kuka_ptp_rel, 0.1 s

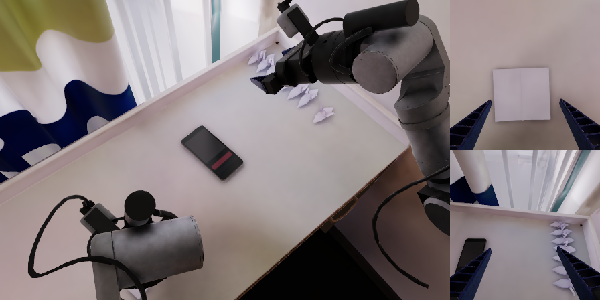R joints -27 -12 -9 -114 -14 80 -93, 534 -237 188, 80 10 -60, 13 -99 2, 103. L joints -25 17 -13 -107 8 100 53, 413 201 52, 37 10 -93, 23 -97 -1, 103. Camera 197 157 713, 39 -31 -87, -62 -78 0

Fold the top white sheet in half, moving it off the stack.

L: PTP_REL {A1 -0.68, A2 1.15, A3 -1.02, A4 0.87, A5 1.13, A6 -0.19, A7 -1.31}
